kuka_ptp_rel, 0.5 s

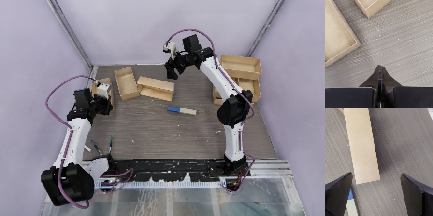R joints 24 124 129 -50 -28 -30, 473 -19 227, 36 69 -63, 90 -43 5, 76. L joints 11 62 47 -30 22 21, 298 305 154, 71 -26 -65, -34 -94 0, 0. Camera -113 16 856, 49 2 -87, 0 -100 -3

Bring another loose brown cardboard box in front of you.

R: PTP_REL {A1 2.76, A2 6.20, A3 4.52, A4 1.00, A5 -0.77, A6 -0.49}
R: GRIP(88.8)
